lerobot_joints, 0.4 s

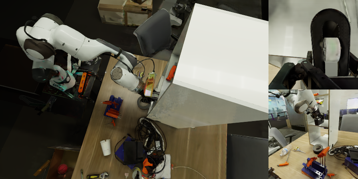R joints 20 20 -16 -116 39 174 147, 744 3 383, 66 4 -75, 4 -100 -1, 57. Camera 681 -255 1271, -8 29 -95, 96 27 0
{"j1.pos": 19.7, "j2.pos": 19.8, "j3.pos": -16.5, "j4.pos": -115.7, "j5.pos": 39.3, "j6.pos": 174.4, "j7.pos": 146.6, "grip.pos": 70}

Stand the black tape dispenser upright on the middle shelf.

{"j1.pos": 22.4, "j2.pos": 32.8, "j3.pos": -22.0, "j4.pos": -99.9, "j5.pos": 39.7, "j6.pos": 170.7, "j7.pos": 151.0, "grip.pos": 21}
